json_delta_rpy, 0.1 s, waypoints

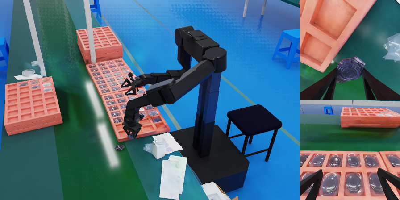R 446 -223 124, 94 3 -34, 4 -100 2, 99. L 518 198 66, 3 -4 -100, -57 82 -5, 46. Camera 862 1487 1235, -28 -78 -56, -94 34 0

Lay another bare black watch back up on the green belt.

{"left": {"position": {"x": 35.5, "y": 40.2, "z": 7.1}, "rotation": {"roll": 1.4, "pitch": -2.1, "yaw": 1.3}, "grip": 0.30}}
